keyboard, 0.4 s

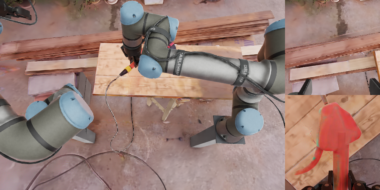R -38 730 449, 1 100 0, 76 -1 -65, 24. L -536 593 598, 3 87 49, 100 0 -6, 88. Camera 1714, 0 93 36, 100 0 0

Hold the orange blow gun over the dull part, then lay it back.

R> r1 x23
